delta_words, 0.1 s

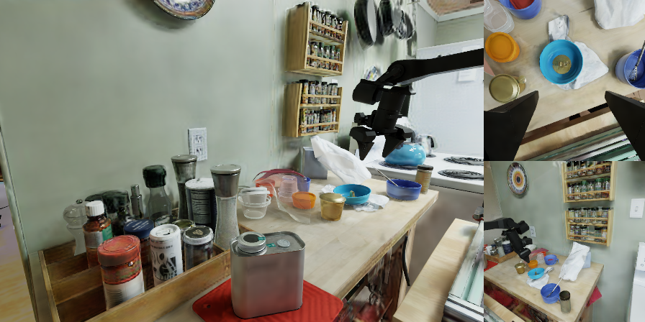R 404 140 734, -7 97 24, 94 -2 35, 86. Camera 316, 0 21 98, 100 1 0

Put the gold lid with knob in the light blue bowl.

done
